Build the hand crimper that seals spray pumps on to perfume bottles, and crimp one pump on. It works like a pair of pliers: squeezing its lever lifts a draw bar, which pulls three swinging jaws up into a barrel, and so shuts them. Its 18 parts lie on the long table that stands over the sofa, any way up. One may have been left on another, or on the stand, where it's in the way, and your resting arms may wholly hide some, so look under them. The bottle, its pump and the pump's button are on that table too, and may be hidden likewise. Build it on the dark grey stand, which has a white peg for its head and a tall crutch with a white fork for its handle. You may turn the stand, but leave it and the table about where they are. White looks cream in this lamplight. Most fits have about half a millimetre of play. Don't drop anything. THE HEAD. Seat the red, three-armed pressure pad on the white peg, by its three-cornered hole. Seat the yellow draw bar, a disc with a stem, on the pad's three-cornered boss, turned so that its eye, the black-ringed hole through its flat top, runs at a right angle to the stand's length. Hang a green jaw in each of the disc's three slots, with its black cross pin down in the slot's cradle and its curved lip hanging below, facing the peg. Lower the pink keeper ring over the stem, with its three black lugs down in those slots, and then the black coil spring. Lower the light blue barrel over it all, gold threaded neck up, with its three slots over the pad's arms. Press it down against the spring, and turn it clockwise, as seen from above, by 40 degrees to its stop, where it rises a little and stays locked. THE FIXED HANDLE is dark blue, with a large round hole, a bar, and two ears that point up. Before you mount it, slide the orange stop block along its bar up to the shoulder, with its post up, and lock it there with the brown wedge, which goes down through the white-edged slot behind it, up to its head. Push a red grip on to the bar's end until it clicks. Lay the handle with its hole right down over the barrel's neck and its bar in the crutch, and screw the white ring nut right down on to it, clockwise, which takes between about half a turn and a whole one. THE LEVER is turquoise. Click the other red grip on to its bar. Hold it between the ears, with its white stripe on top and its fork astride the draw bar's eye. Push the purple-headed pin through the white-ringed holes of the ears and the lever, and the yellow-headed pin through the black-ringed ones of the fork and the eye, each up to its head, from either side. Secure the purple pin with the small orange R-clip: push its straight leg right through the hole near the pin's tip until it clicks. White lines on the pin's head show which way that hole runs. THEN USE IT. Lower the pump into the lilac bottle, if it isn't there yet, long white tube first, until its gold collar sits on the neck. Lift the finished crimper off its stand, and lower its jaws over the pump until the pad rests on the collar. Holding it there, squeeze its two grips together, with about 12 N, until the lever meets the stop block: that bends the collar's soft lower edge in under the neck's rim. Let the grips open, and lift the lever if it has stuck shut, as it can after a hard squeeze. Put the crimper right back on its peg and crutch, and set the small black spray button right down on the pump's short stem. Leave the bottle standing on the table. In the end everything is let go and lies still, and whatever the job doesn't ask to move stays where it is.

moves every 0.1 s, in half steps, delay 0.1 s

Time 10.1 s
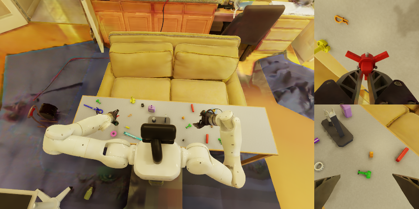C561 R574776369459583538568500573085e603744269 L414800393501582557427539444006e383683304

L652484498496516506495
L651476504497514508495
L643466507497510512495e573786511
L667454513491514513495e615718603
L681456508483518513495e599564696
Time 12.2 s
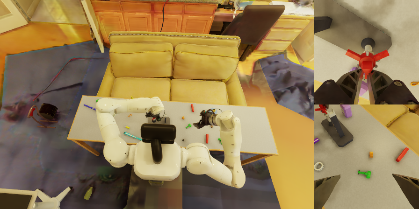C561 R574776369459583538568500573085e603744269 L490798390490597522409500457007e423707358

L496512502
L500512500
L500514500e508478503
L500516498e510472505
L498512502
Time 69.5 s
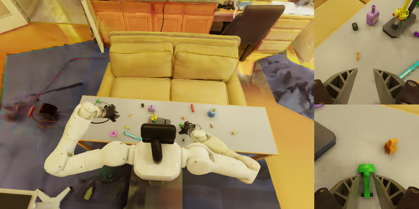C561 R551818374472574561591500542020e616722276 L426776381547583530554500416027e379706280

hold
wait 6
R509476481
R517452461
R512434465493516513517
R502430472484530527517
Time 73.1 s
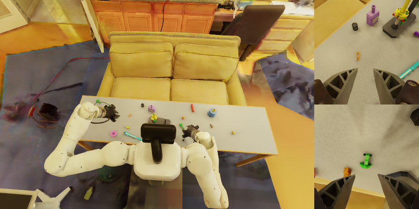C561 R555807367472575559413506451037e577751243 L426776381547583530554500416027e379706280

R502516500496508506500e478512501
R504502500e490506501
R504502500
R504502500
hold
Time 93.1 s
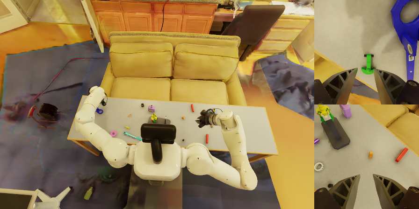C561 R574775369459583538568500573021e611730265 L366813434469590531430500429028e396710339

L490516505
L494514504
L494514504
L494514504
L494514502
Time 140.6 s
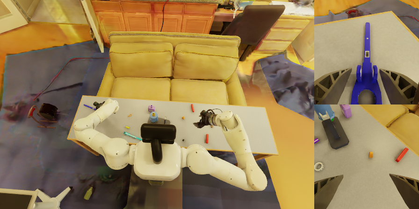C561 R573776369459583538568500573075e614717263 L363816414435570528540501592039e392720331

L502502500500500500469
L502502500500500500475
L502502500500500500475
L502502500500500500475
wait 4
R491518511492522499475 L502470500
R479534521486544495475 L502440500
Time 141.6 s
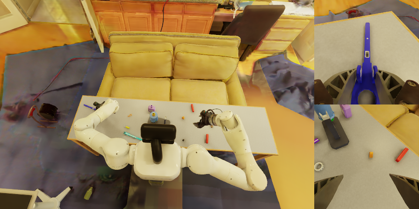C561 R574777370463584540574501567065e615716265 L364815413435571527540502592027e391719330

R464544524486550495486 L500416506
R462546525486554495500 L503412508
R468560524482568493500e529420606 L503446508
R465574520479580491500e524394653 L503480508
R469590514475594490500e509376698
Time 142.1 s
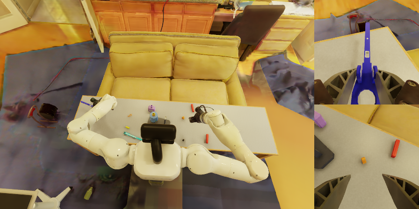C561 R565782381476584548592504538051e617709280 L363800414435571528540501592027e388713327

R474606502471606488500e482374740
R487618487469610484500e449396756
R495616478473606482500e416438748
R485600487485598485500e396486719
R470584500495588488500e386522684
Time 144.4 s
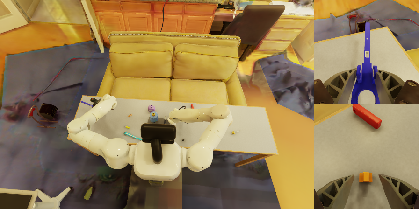C561 R556817393534586537574500433039e591704344 L364800414435571528540500592027e388713327

R504512506
R504512506
R502508504
R502504502
R500502500500496500460
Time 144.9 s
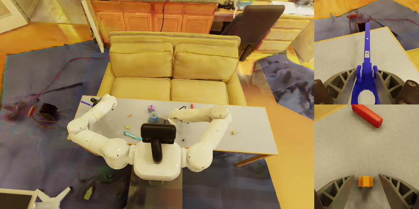C561 R557819394534586537574500433039e590706344 L364800414435571528540500592027e388713327

R500502500500498500460
R500500500500500500475
R500500500500500500480
R500500500500500500480
R500500500500500500480
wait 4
R498470498500492502490 L522468493498516494490
R496442496498486504490 L543436487493530488490
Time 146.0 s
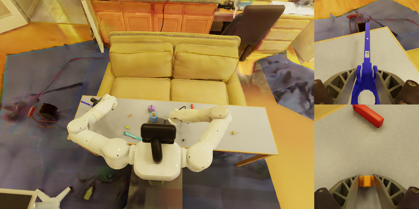C561 R557818393533587537575500434020e592705342 L364799414436571529542501591027e387712325

R489440491499462510490 L563406488491540483490
R483452479497442514490 L579392487489548479490
R484456467495436512490 L579382485491550479490
R482454471497434510490 L581382487491552481490
R482450471498436502490 L589396482491556485490
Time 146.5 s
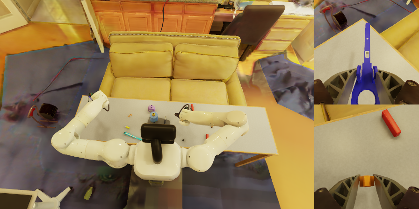C561 R553805389506590544596506474020e606694327 L380775408463584539574501567027e380703306

R482448469500436496490 L597412478491560487490
R478446469501436492490 L606446471492562495490
R480448469503436490490 L608472469496562500490
R478446469505434490490 L618492462494566502490
R480446467505436490490 L616496462494566504490
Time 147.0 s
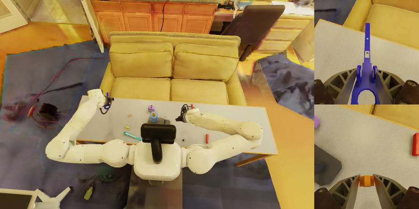C561 R547792381485590540594500535020e615690309 L407761400492590544599500516027e378700297

R478446469505436492490 L620498460496564504490
R478446471505436492490 L620500460502560506490
R489468485504466496490 L573498477500538504490
R489470485502464502490 L572500469496544502490e508420503
R484460473500442502490e500482474 L592496468498560506490e515396511
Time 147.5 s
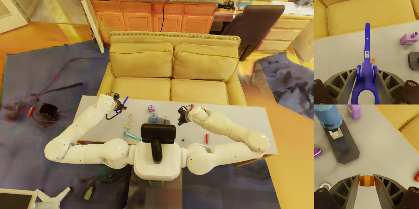C561 R542781373472590533565493576020e618691298 L432761391509590543596504471027e378697296

R486452473499434508490e497470482 L637498453498582506490e518402527
R490454473495432512490 L672504438498600506490e517428547
R487464479493442511490 L684508430500606500490e513456551
R479472491496458506490 L669512427500600494490e517454549
R462486499498478504490 L640516435501588484490e517456539
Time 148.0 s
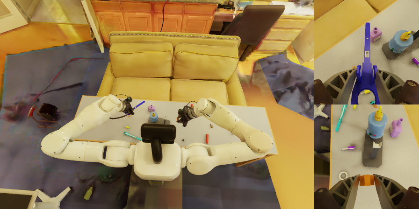C561 R536770366451587509515499599020e616684298 L457760384530589535566507425027e381684300

R452498505 L613518446499574478490
R470502504 L584520460496560474490
R492502499 L576518473498556470490
L568518473498552472490
L565518476498548474490
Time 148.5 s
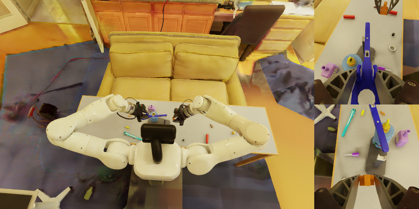C561 R529769367449586505510500600020e613679305 L484763372564577506508501400027e386677312

L537512489499526486490
L506506502498506496490
hold
hold
hold
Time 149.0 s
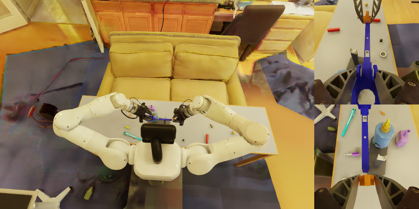C561 R529769367450586505510500600020e613679305 L490765369570571494491500400027e390675322

hold
R494502498
R490502499500502502490
R490502497
R490502499
R488500501
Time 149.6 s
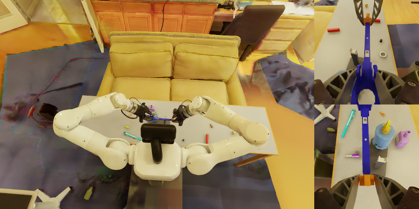C561 R527770366449586506510500599020e613679306 L491765369570571494491500400027e390675322

R488500501
R488500499
R486500499
R488500501
R488502501
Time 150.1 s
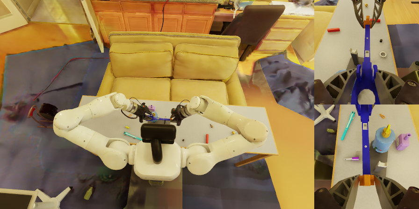C561 R524769367449586506510500599020e612677308 L491765369570571494491500400027e390675322

R488502501
R488500499
R488500499
R488500501
R488500501
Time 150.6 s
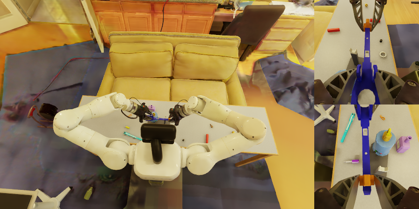C561 R521769367449586506510500599021e610676311 L491765369570571494491500400027e390675322

R488502501
R488502501
R490500501
R488500499
R486500501
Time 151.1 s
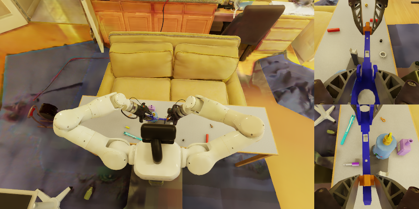C561 R517769367449586506511500599021e608675314 L491765369570571494491500400027e390675322

R488500501
R490502501
R488502499
R488500499
R488500501
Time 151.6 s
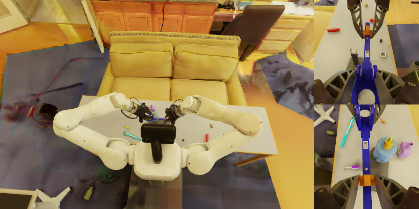C561 R514769368449586506510499599021e607674316 L491765369570571494491500400027e390675322

R488502501
R488502499
R488500501
R488500501
R488500501
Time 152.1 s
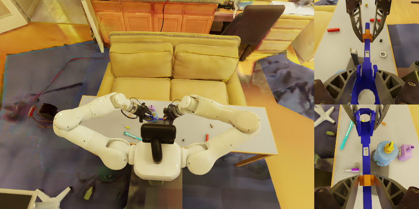C561 R511769368449586506510499599021e605673319 L490765369570571494491500400027e390675322

R488500499
R488500499
R488502501
R488502501
R488500501
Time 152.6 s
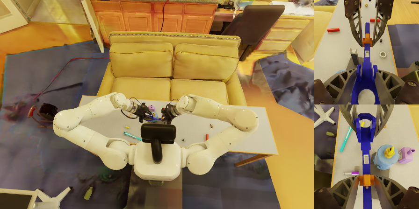C561 R508769368449586506510499599021e603673321 L491765369570571494491500400027e390675322

R488500501
R488502499
R488502499
R490502501
R490502501
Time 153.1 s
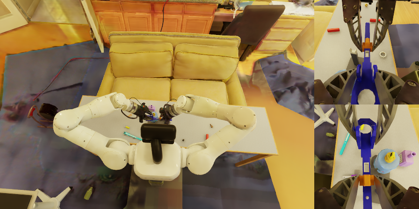C561 R504769368449586506510499599021e601672324 L491765369570571494491500400027e390675322

R488502501
R488502501
R488502499
R488500499
R490500501
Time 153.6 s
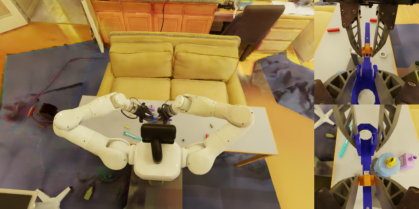C561 R501769369449586506510499599021e599671326 L491765369570571494491500400027e390675322

R490502501
R488502501
R488502501
R488502499
R488502499
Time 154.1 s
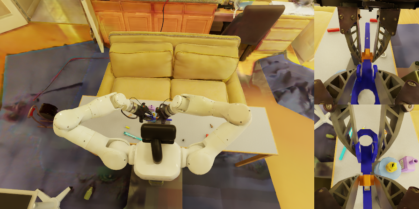C561 R498769369449586506510499599021e597671328 L491765369570571494491500400027e390675322

R490502501
R494502500
hold
hold
hold
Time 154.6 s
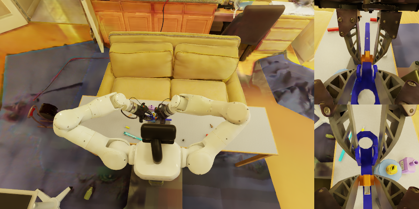C561 R497769369449586506511499599021e596671330 L490765370570571494491500400027e390675322

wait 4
R498498498
R496496498
R496498498
R496498498
R496498498
R496498498
R496498498
R496498498
R496498498
R496498498
R496498498500500502515
R496498498500500502515
R498498498500498502512
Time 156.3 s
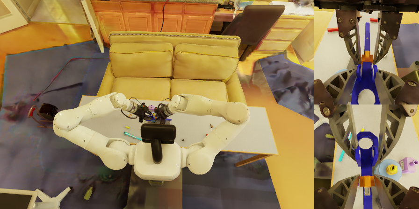C561 R496769369449586506510500599032e596671330 L491764370571570494491500400027e390675322

L498506498
L498504498
L498504498
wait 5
R518472499
R536444498500502500500
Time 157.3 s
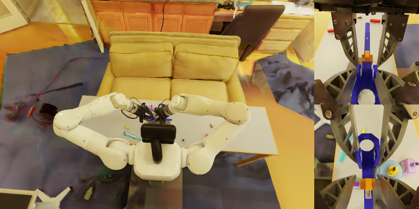C561 R497768369448586505510500600034e597671328 L491765369570571494491500400027e390675322

R552452501496528500509
R562474498492552499509
R564492494490562499505
R562496494492564499500
R564500494490564501500
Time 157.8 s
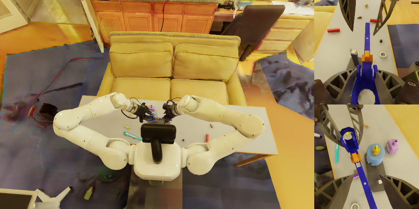C561 R512760370454586520548506588042e608673313 L491765369570571494491500400027e390675322

R564500494488562503500e520502441
R566500494486562505500e518502441
R570500497486564507500
R568500495487564511500
R566500496487562513500
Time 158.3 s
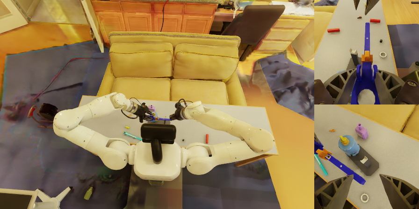C561 R529760370466588534589518543042e615680297 L491765369570571494491500400027e390675322

R564500496485562517500
R566500496485562521500
R564500496485560523500
R558500498488560525500
R562496502488562525500
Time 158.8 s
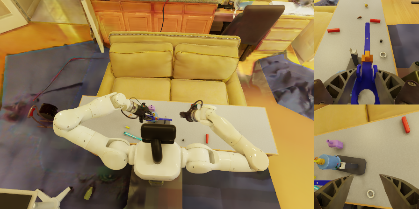C561 R549760369473587540590537478042e618713283 L491765369570571494491500400027e390675322

R566498500486562525500e479560457
R568498499486560525500e485530453
R572500497486560525500
R572500499488562527500
R570500499486562527500e489504459
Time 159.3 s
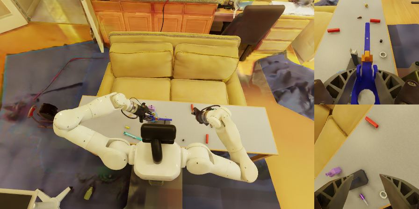C561 R565760369476587543557549434042e613729274 L491765369570571494491500400027e390675322

R572500497486560527500e495492462
R574500499486560527500
R572502497486560527500
R570504495486558527500
R570518495486558529500
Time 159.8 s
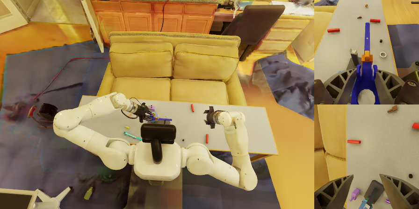C561 R584760369479586546499546411042e611731266 L491765369570571494491500400027e390675322

R570532495486558531500
R570564495484558531500
R570586497486558529500
R562612494486556529500
R558624494486552527500
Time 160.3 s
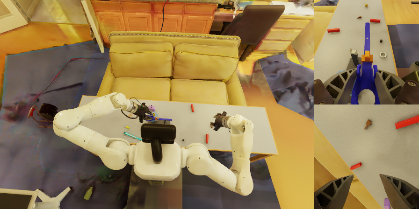C561 R602775369480586547441528424042e606736261 L491765369570571494491500400027e390675322

R556630492486550527500
R556628494488548527500e459564517
R546614495488542525500e458568529
R536596502491538523500
R520550503497520512500
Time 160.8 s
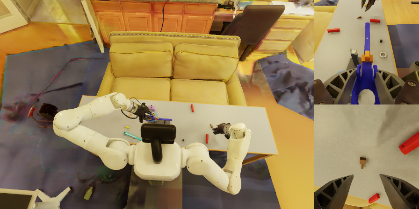C561 R618808368481587546409502458042e597748262 L491765369570571494491500400027e390675322

R504516500498504504500
R500496502
hold
hold
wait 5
R495514508500502500489
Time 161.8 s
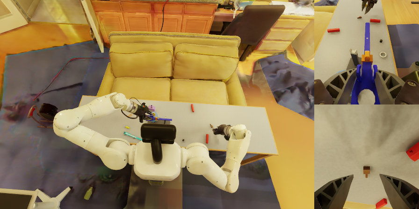C561 R619810367480587545408500460042e596751264 L491765369570571494491500400027e390675322

R493526515500504500489
R491530513500504500494
R495524510e473530520
R495518508e475530522
R493512513
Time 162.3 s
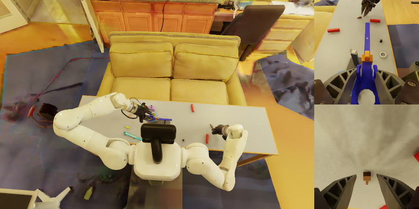C561 R618816370481587545408500462033e593754266 L491765369570571494491500400027e390675322

R497512508
R496514506
R496514506
R496514506
R498508504
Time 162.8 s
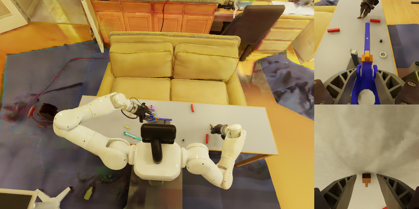C561 R616819372481587546408500462033e591757269 L491765369570571494491500400027e390675322

R500504502e492508507
R500502502500502500467e492508507
R498500502500502502467
R500500502500500500482
R500500502500500500487
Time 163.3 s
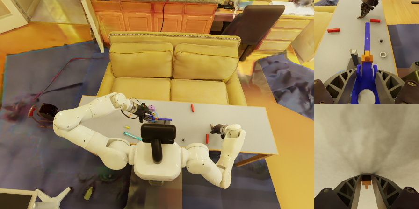C561 R616819372481587546408500462013e590757269 L491765369570571494491500400027e390675322

R500500500500500500487
R500502500500500500487
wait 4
R500472500
R500446500
R502416502
R500406502
R502398502
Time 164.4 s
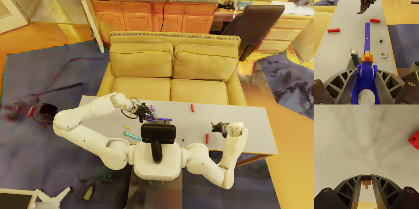C561 R616807372480587546407499462013e594754269 L491765369570571494491500400027e390675322

R502396500
R502402502
R502412502e542450495
R500450500e526464492
R504486498
